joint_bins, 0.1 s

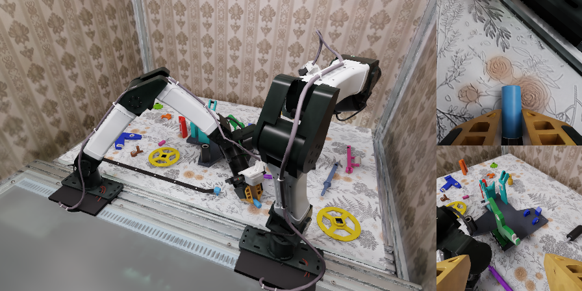R joints -20 70 67 -65 -62 -62, 272 -246 278, 47 77 -44, 84 -54 -6, 63. L joints -64 133 90 -21 39 55, 138 -196 13, -41 -59 -69, -80 59 -3, 15. Camera -405 -304 598, 76 31 -58, 38 -92 0

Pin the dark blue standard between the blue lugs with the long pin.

130 129 122 141 128 146 110 128 128 128 128 128 128 0
